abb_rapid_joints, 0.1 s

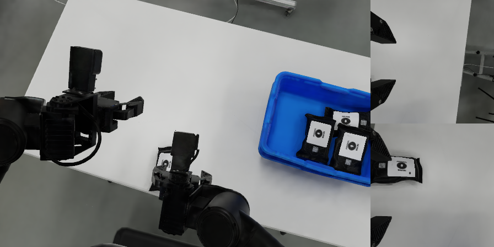R joints -16 -16 62 -101 -78 29 -74, 300 42 125, 40 4 -91, 10 -99 0, 85. L joints 5 29 0 -128 87 65 56, 401 201 263, 57 -13 -81, -1 -99 15, 59. Camera 152 -1 1013, 29 8 -95, 25 -97 0
T_ROB_R: MoveAbsJ [-15.9,-16.4,62.1,-100.5,-78.3,29.4,-74.0], vmax, fine, tool0;
T_ROB_R: g_MoveTo 85.4;
T_ROB_L: MoveAbsJ [4.5,29.3,0.1,-127.7,86.6,65.2,55.6], vmax, fine, tool0;
T_ROB_L: g_MoveTo 58.7;

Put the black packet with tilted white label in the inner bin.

T_ROB_R: MoveAbsJ [-15.3,-13.5,63.8,-98.1,-76.4,28.2,-74.3], vmax, fine, tool0;
T_ROB_R: g_MoveTo 85.1;
T_ROB_L: g_MoveTo 59.5;
